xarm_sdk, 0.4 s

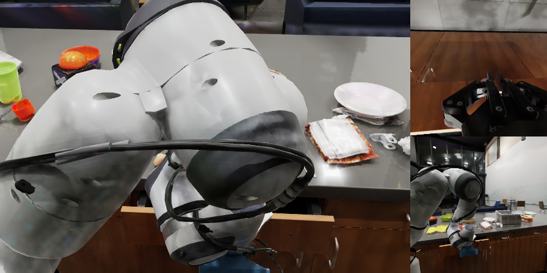R 410 1 -100, 24 31 -92, -64 76 9, 13. Camera -80 -388 688, 61 54 -58, 67 -74 0
arm.set_servo_cartesian([410.1, 0.9, -100.3, 174.4, 22.4, -141.9])
arm.set_gripper_position(125)

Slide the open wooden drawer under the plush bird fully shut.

arm.set_servo_cartesian([456.3, 30.7, -115.7, 174.4, 24.0, -141.8])
arm.set_gripper_position(3)
